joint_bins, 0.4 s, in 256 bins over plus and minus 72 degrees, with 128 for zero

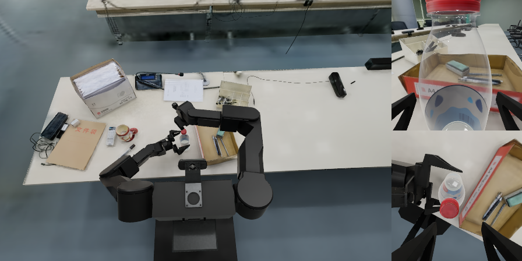R joints -77 10 88 -92 -77 -45 88, 435 33 271, 2 3 -100, 59 -81 -1, 56. L joints 29 -32 -61 73 32 -28 24, 428 44 123, 39 -92 -3, -92 -39 0, 100. Camera -131 0 1275, 47 -2 -88, -4 -100 0

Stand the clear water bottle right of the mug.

129 125 137 132 118 125 117 142 128 128 128 128 128 128 128 110
